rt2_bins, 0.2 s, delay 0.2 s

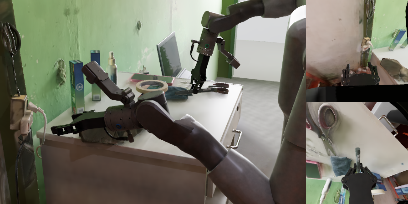R 389 -357 50, 20 15 -97, -57 82 1, 14. L 570 226 146, 94 -13 -30, -14 -99 0, 72. Camera 76 1012 572, 30 -88 -38, -94 -33 0

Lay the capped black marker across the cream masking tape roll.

0 128 129 137 128 129 128 255 128 128 128 128 128 128 0
